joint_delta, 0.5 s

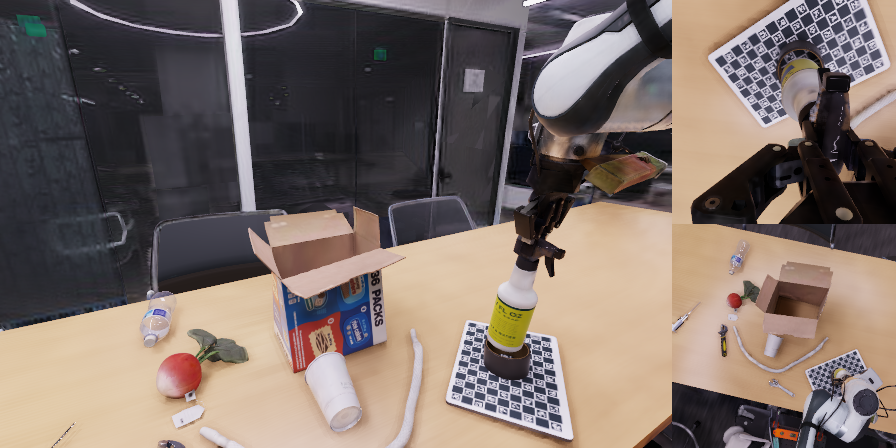R joints -21 -26 9 -150 4 136 -22, 427 -93 296, 17 -7 -98, -11 99 -8, 23. Camera 70 440 512, 88 -38 -30, -40 -92 -2

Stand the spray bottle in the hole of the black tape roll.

R496523501510493503504477
